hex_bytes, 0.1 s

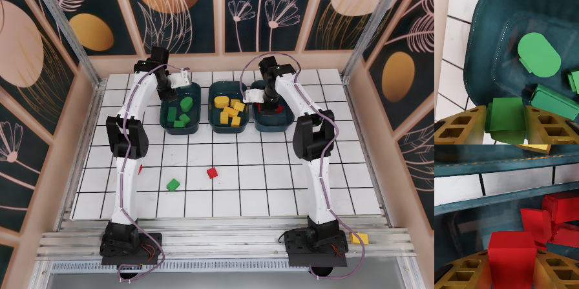R 176 875 668, -2 98 21, 8 -21 97, 31. L -209 848 736, 10 91 41, 32 36 -88, 32. Camera 956, -2 87 50, 100 2 0

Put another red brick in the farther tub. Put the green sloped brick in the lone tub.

7F37DA84F8177EF800FFF7D58518B57E07F27F2FFF
